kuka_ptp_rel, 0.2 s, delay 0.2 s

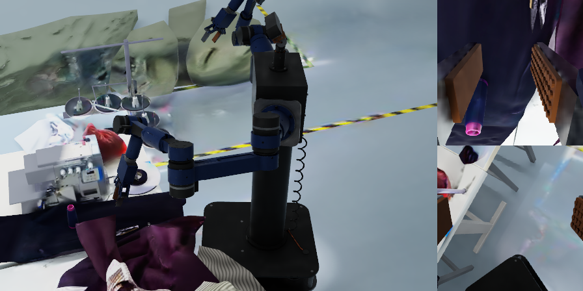R joints 98 -42 -148 -56 -145 -81, 246 -513 463, 56 -4 -83, -55 -76 -34, 75. L joints 0 48 -83 101 -71 -85, 559 281 161, 34 12 -93, -40 91 -3, 34. Torso joints 0. Base. Camera 146 1747 1417, 2 -83 -56, -100 -2 0

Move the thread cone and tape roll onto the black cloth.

L: PTP_REL {A1 0.22, A2 -0.63, A3 -3.59, A4 -0.68, A5 -1.58, A6 -4.63}
L: GRIP(35.5)
